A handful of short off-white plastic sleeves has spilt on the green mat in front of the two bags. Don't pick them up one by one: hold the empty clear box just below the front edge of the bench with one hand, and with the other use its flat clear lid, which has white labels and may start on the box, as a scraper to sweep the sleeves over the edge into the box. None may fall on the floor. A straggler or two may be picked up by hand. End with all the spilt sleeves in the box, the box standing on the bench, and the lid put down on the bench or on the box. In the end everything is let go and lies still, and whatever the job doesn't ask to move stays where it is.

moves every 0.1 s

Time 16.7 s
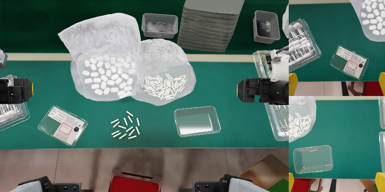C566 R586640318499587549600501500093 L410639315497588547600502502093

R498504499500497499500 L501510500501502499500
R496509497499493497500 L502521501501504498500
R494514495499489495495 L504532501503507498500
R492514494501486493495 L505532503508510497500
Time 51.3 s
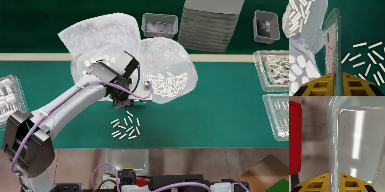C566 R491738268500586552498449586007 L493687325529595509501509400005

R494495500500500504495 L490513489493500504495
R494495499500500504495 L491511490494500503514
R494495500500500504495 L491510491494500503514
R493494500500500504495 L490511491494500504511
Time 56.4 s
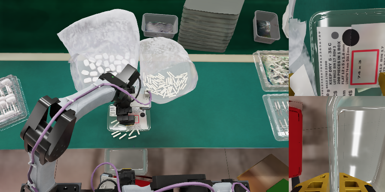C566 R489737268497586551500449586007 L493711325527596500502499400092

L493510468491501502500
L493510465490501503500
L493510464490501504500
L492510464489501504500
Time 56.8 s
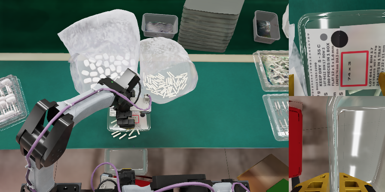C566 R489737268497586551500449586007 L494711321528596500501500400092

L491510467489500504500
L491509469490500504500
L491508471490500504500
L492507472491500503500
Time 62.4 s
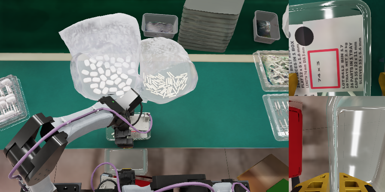C566 R489737268497586551500449586007 L492713303523597496501495400092

L499500484495499499500
L499500484495499499500
L499500484495499499500
L499500484495499499500
L499500484495499499500
L499500484495499499500
L498500484495499499500
L499499487495500499500
L499499491495500499500
L499495496495500499500
L499491501495500499500
L499487507496499498500
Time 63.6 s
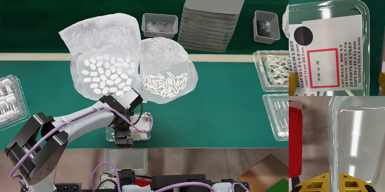C566 R489737268497586551500449586007 L492712302522597493501492400092

L499484514498499497500
L500485523500499496500
L502486534502499496500
L505489539505499494500
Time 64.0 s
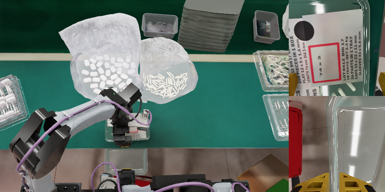C566 R489737268497586551500449586007 L490711304519597485501484401092

L506491539507500493500
L507494533508500493500
L508497530509500493500
L509502529510499494500
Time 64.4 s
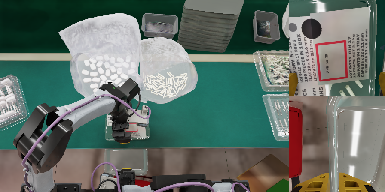C566 R489737268497586551500449586007 L489711306519597482500482402092

L509506529510499494500
L509508528510498494500
L509509527510498494500
L509509524510498494500
L509509521510498494500
L508509516510498494500
L508509511510498494500
L507509507509498494500
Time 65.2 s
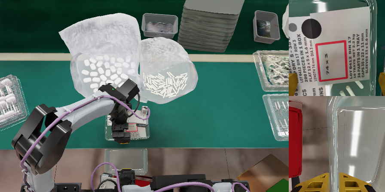C566 R489737268497586551500449586007 L489712306521597484500484401092

L508509505509498495500
L507508500508498496500
L507508496507498497500
L507507491505498497500
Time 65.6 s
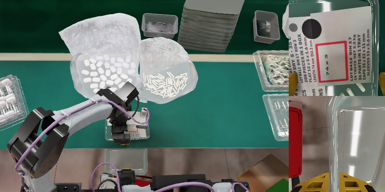C566 R489737268497586551500449586007 L489712306522597490501490401092

L507506487503498497500
L507506482501499497500
L506505478499499496500
L506504473497500496500
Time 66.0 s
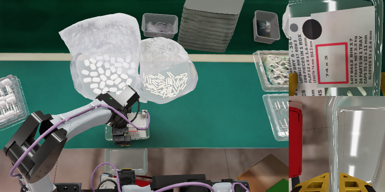C566 R489737268497586551500449586007 L489713305522598497502496400092

L506504469495500496500
L505503467494501497500
L504503467493501497500
L503501470492500497500
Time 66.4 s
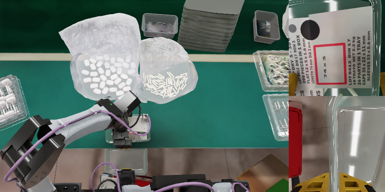C566 R489737268497586551500449586007 L490713302522598499502498400093

L502500473492500497500
L502494477492500497500
L501487479492500497500
L498478479492500497500
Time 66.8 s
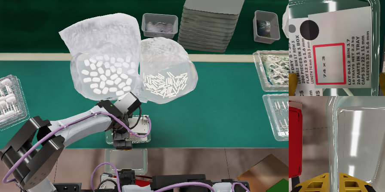C566 R489737268497586551500449586007 L490713301522598497502497400093

L495469480492500497500
L490462485495500497500
L489455494499499495500
L495454505504499492500
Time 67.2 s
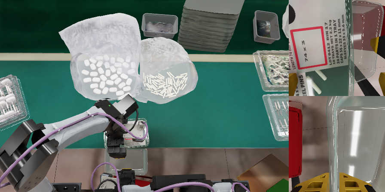C566 R489737268497586551500449586007 L484709291515598484502483401093

L502455512508499489500
L507464517509499488500
L512470520510499488500
L515473521511500488500
